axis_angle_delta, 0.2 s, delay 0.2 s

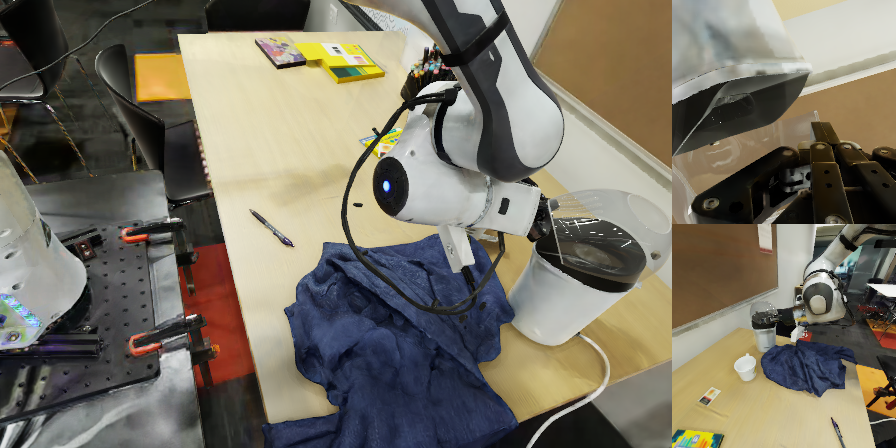R 776 -155 239, 95 -2 -31, 11 95 28, 2. Camera 222 -447 653, 34 60 -72, 92 -37 13

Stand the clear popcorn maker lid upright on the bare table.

position: -0.8 0.0 3.6; rotation: -0.68 0.69 0.23 1.5; gripper: 0.0
